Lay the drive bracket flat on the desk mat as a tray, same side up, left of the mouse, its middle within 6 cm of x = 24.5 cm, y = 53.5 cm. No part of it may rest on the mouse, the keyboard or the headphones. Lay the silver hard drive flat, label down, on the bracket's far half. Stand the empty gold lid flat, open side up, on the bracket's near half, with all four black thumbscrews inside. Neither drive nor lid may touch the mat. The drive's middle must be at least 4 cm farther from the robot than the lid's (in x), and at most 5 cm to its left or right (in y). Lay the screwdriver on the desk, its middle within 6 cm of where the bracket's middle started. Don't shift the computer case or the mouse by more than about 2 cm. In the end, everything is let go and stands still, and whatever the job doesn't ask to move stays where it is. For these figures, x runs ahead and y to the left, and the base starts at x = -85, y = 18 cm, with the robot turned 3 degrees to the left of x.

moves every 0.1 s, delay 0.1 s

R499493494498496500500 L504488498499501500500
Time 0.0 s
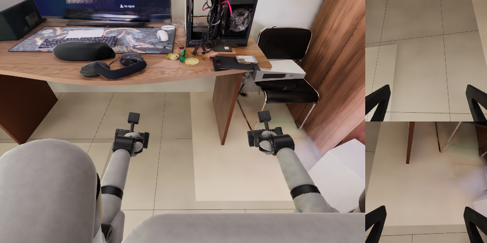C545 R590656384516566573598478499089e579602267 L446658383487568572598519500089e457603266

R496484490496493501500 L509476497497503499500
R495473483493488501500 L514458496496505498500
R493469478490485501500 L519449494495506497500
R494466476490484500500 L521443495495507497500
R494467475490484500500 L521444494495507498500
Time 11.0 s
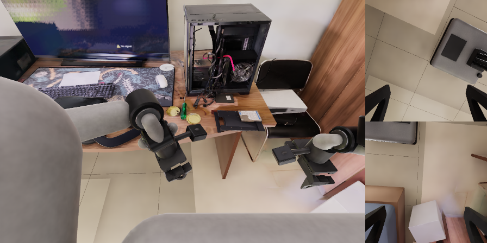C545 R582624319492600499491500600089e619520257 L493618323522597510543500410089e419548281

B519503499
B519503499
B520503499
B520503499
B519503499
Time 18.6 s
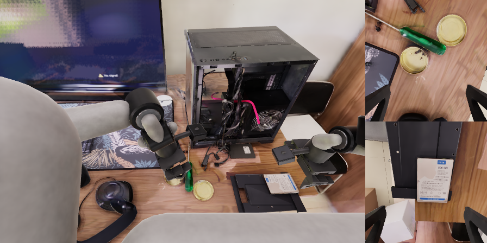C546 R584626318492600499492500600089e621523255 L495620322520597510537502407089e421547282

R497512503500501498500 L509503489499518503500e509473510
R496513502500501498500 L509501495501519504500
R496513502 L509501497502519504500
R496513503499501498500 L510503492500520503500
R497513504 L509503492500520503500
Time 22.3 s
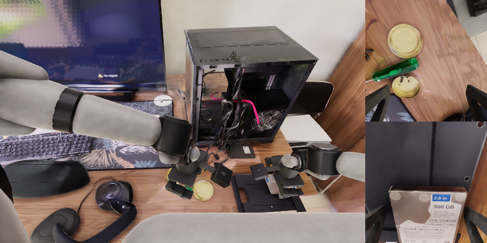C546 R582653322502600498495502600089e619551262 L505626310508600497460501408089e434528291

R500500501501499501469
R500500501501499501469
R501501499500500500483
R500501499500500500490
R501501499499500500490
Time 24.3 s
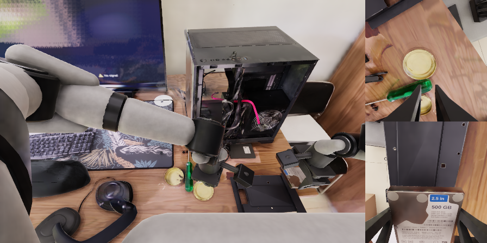C546 R590631318484599496489502599069e620525254 L523630312508600497457501410016e448537301

R514472497500497510490 L526505502500507501500
R521469496500498509490 L530505502500509500500
R524471499500498506490 L528504499500513500500
R516473496499497508490 L522506500501517501500
R508482499500498505490 L518506499501519501500
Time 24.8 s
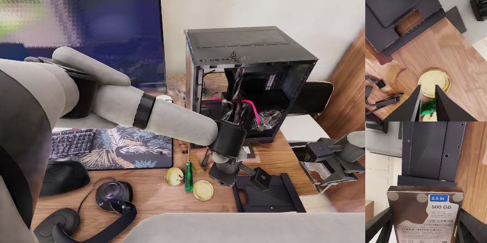C546 R596620315466594493483501599069e619516251 L533633313505600496442500419016e458539305

R505491502 L516504501501519501500
R498496502 L513505501501519501500
R498496501 L513504500501519501500
R498496501 L512505499501518501500
R498496502 L512504500501518501500
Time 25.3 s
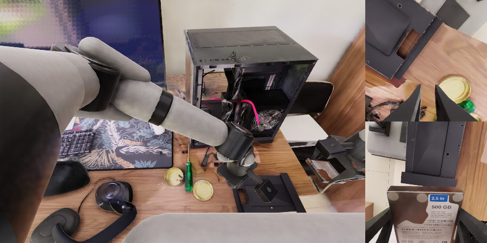C546 R598619315466594494484501599069e618515250 L540637314502600496418500443016e466536307

R498498501 L510504500501519501500
R499498501 L509504500501519501500
L509505499501518502500
L508504499501517502500
L507502498501511500500
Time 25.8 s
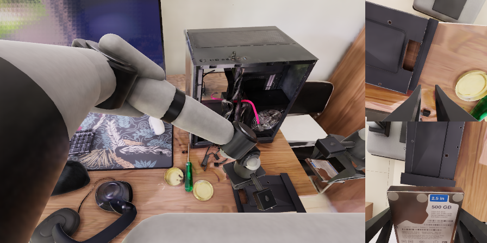C546 R598618315466594494483501599069e618514250 L543639314499600497405498469016e471535307

L506502499501510500500
L506503500501513501500
L507502500501512501500
L506501499500510500500
L505502499500510500500
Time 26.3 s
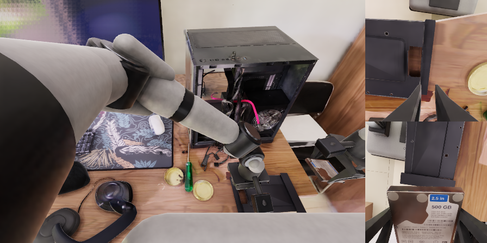C546 R598618315466594494483501599069e618514250 L546641314497600499400497491016e476535308

L504501499500506500500
L503500498
L503499498
L502499499
L502499499
L502499499
L502499499
L502499499
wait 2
L502509496
L503516492
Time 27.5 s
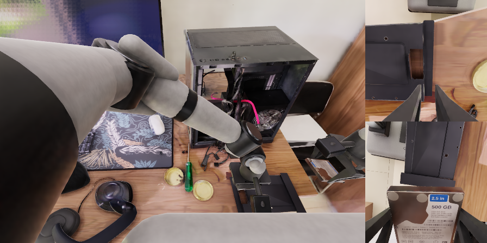C546 R598618315466594494483501599069e618514250 L547642314496600500400496496016e477536308

L502518490
L503514494
L502512499
L501511499
L501510499
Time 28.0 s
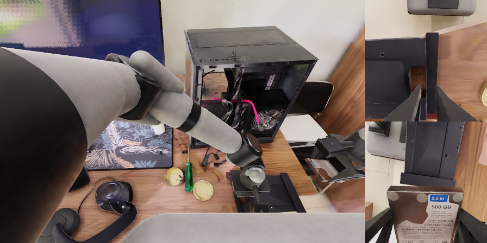C546 R598618315466594494483501599069e618514250 L547650311496600499400496497016e480541308

L501508500
L500508500
L500508500
L501507499
L501504499
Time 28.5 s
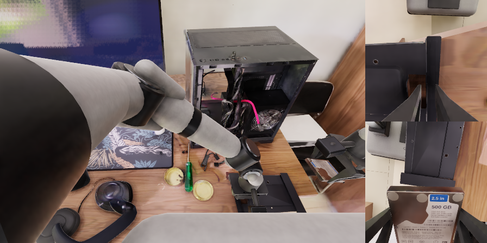C546 R598618315466594494483501599069e618514250 L547653311496600499400496497016e480544307

hold
L500501501501500500484
L500501501501500500484
hold
hold
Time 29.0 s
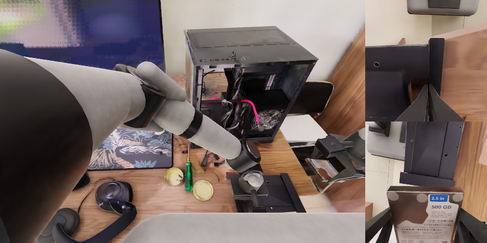C546 R598618315466594494483501599069e618514250 L548654311496600500400496497002e480543307

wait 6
L497488498
L495475496
L486459493500497500499
L475452497501492500499
L468463501501489500499
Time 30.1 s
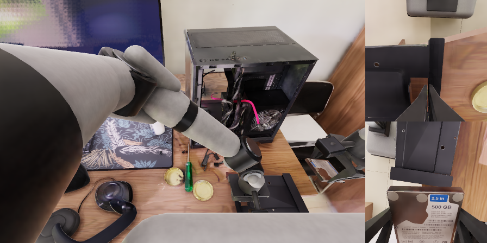C546 R598618315466594494483501599069e618514250 L544645307497600499400496495002e476537307

L464478503501487501499
L465487501500486500499
L466489498500487499499
L463493498500486500499
L465494499500486500499
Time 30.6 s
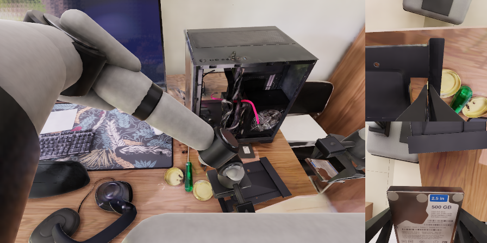C546 R598618315466594494483501599069e618514250 L525636306497600500404497471002e460526303

L467493500500487500499
L466493498500486499499
L467493499500487499499
L466493499500487500499
L466492500501486500499
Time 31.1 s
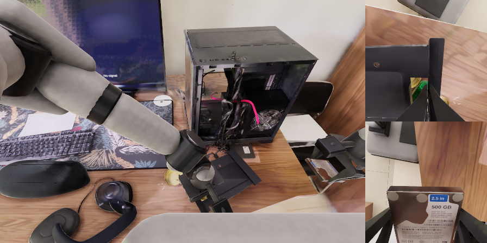C546 R598618315466594494483501599069e618514250 L510635305497600499412497452002e448522298

L467493499501486500499e471493480
L467494500500486499499e471494478
L465495500500486499499
L470495501500487499499
L471494503499487499499
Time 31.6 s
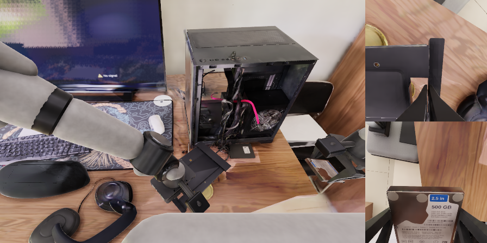C546 R598618315466594494483501599069e618514250 L490634305497600499428497431002e435519287

L470494508500486499499
L473494509501487499499
L473495513501487499499e483499480
L472495517500486499499e484500481
L474497516500487500499
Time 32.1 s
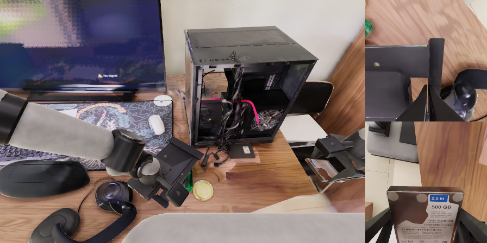C546 R598618315466594494483501599069e618514250 L475633309498600498446497416002e427517278

L476497518499487500499
L477497523499486499499
L477497524500487499499
L480498523500488499499
L483499526499488499499
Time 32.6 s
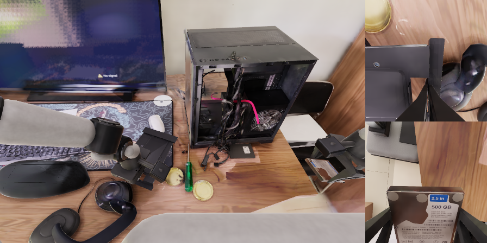C546 R598618315466594494483501599069e618514250 L464633319498600498465497406002e424518275

L482498530499488499499
L483498530499488499499
L485498530499488498499
L485499531499488499499
L494498519500493499499
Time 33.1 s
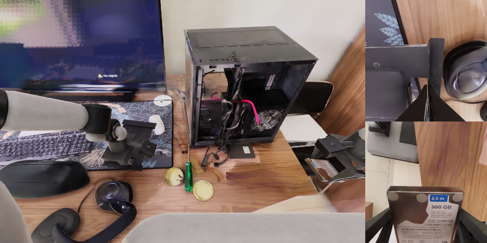C546 R598618315466594494483501599069e618514250 L452634333498600497487497401002e424522278

L494501519500493498499
L490506524499490498499
L485506531500489499499
L495515518500493499499
L503521508500498498499
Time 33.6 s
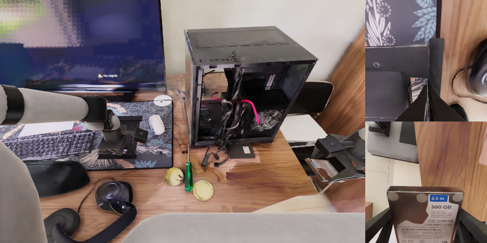C546 R598618315466594494483501599069e618514250 L444638344498600497503497400002e425528283

L505524502499499498499
L503517505
L504505508
L506502509
L505503508
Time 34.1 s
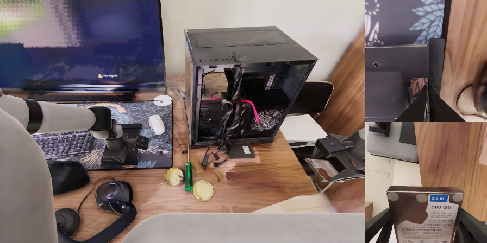C546 R598618315466594494483501599069e618514250 L444649344498600494506494400002e427535286

L505504507
L505504505
L504503507e499507500
L504499508e498505499
L504500505
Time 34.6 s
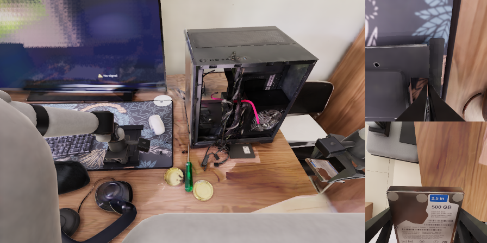C546 R598618315466594494483501599069e618514250 L444653345499600495505495400002e427538287

L504502503
L504502503
L502501502
L501501502
L501501501500500500515
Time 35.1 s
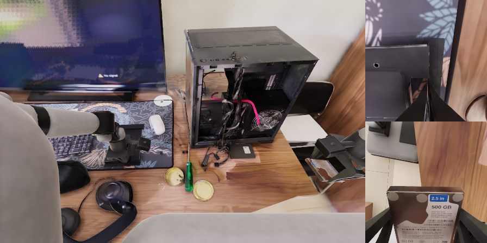C546 R598618315466594494483501599069e618514250 L445653345499600496505496400002e427539287

L501501501500500500515
L501500501500500499511
L502498503
L502498502
L502498502
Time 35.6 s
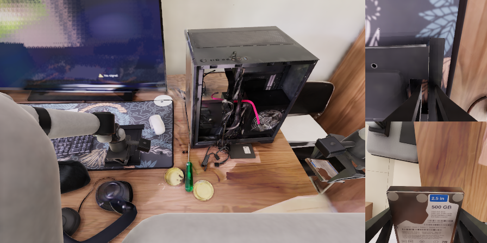C546 R598618315466594494483501599069e618514250 L444654345499600496505496400015e427540288

L502498501
L502498501
L501498501
L501498501
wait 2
R491499501500501504490 L500491500
R481499501499501507490 L500483500
R470498502499501512490 L505473498500500497500
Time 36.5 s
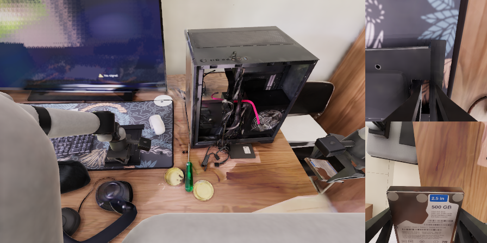C546 R596618316463593494485500599069e618515250 L446651346500600496504496400015e427538287

R462498502499501516490 L505468497501500494500
R472499501499501512490 L503477496500500495500
R473500501498501511490 L508486493500500491540
R468499502498501514490 L517489489500500486540
R472499500499500512490 L513493489500499489540
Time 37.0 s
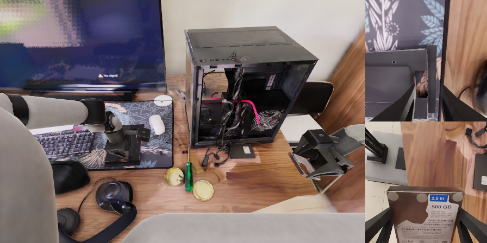C546 R580616319443582495487497599069e619520252 L452641344516599496503496400049e423532282

R472500499498501512490 L512492493501499488540
R467499501498502514490 L518490492501500484529
R472499501499501511490 L513493492501500488513
R471500500499501512490 L512494491501499489500
R466498502499502515490 L518491491501499485500
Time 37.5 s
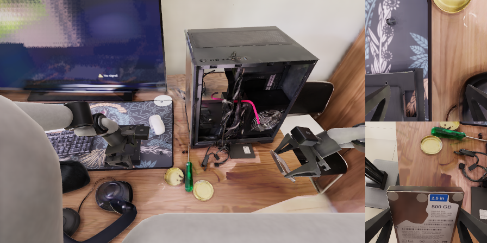C546 R567616319429570493489498599069e620527255 L458637340536593497502496400089e420531277

R471498502499501512490 L514492493500499488500
R471499501499501512490 L512493492500499489500
R466498502499502514490 L518490491501500485500
R471498502499502512490 L515492492501500488500
R470498501499501512490 L513494491500499488500
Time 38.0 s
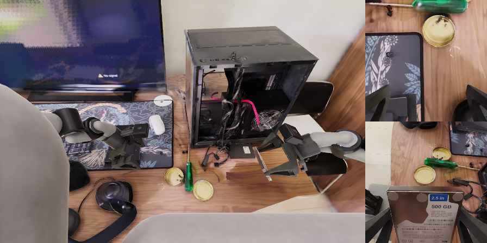C546 R552615320415553494491497600069e621535258 L466632336557582498501497400089e417532274

R466497503499502515490 L518490491500499485500
R470497502499502513490 L514493492500500488500
R470499501499502512490 L513493491500500488500
R467497503499502514490 L517490491500500485500
R472497503499502512490 L513493491500499488500
